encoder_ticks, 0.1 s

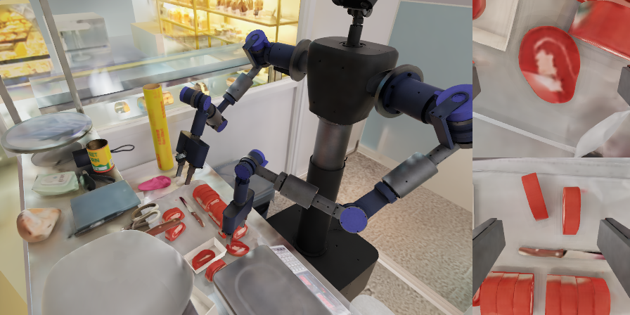R joints 141 -78 -107 -89 17 112 27, 576 -193 247, 41 4 -91, 9 -100 0, 59. L joints 39 94 -38 -66 -38 94 0, 491 50 102, 4 -10 -99, -91 -41 1, 88. Camera 897 658 948, -46 -68 -56, -83 56 0
3653,1156,835,1035,2236,3323,2352,59,2491,3115,1620,1296,1613,3119,2046,88

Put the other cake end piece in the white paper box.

3655,1151,830,1038,2232,3324,2356,59,2505,3106,1619,1283,1619,3104,2048,88
